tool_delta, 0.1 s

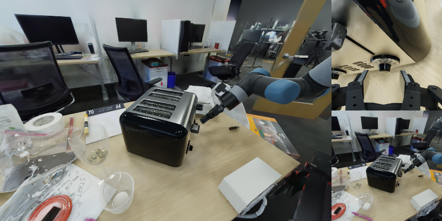R 184 348 444, -73 65 -20, 27 54 80, 43. Camera 424, 1 56 83, 100 -2 0

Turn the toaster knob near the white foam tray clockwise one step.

R508491450500500500501
